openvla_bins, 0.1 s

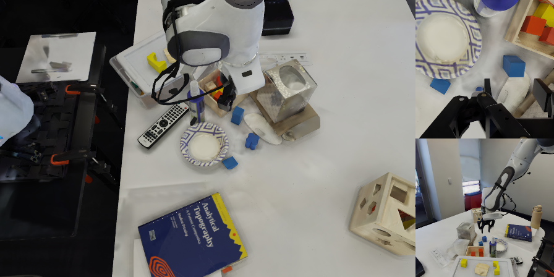R 67 -108 742, 3 36 93, 44 -84 31, 53. Camera 783, -1 -44 -90

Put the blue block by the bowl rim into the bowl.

128 138 125 129 129 135 169
